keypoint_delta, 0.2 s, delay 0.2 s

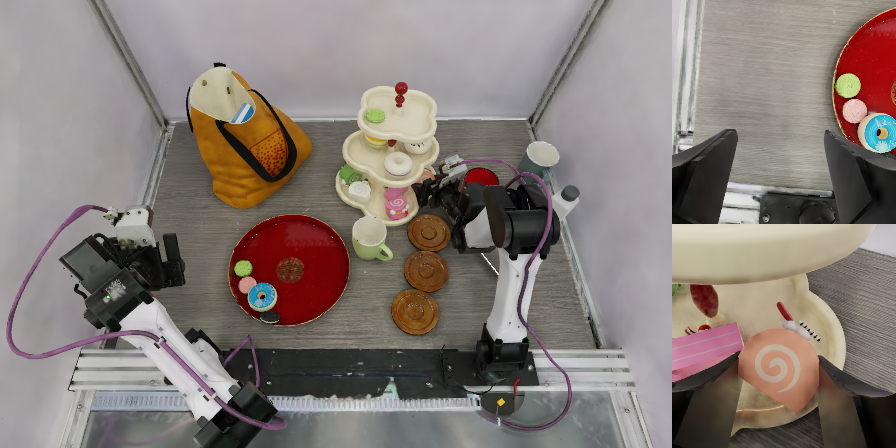R 225 912 658, -46 11 88, 89 0 46, 54. L -364 748 341, -6 64 76, 100 0 8, 71. Camera 961, -2 87 50, 100 2 0

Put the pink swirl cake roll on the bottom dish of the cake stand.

R499499500488500494512500506 L507503500504499502490498498
